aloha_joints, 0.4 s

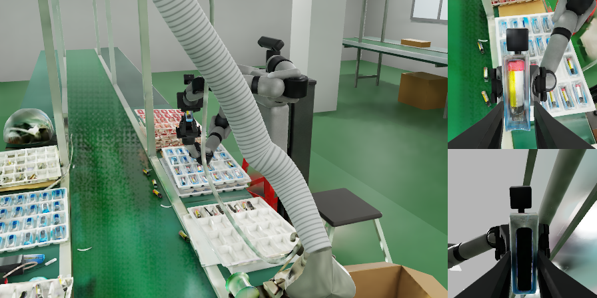R joints -8 22 -56 -98 78 -64 -70, 370 29 375, 7 35 93, 98 -17 -1, 24. L joints -60 72 -44 -125 47 19 -69, 374 60 408, -14 -74 -66, -98 20 -1, 27. Camera 819 1706 864, -32 -88 -34, -94 34 0
[-1.048, 1.259, -0.759, -2.179, 0.823, 0.336, -1.203, 0.30, -0.147, 0.392, -0.971, -1.714, 1.368, -1.113, -1.224, 0.26]

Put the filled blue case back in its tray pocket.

[-0.821, 1.334, -0.697, -2.149, 0.947, 0.092, -1.182, 0.45, -0.147, 0.392, -0.971, -1.714, 1.368, -1.113, -1.224, 0.00]
